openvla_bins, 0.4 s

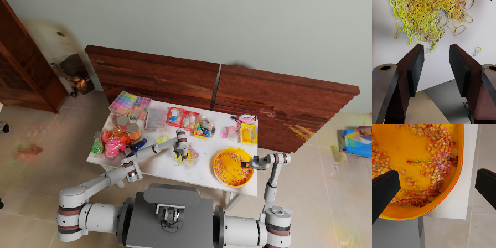R 385 264 1265, -2 33 94, 99 12 -3, 78. L -33 210 1322, -2 54 84, 82 50 -30, 29. Camera 1333, 3 -54 -84

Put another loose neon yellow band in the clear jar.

128 128 128 128 128 128 255 165 190 133 128 139 146 99
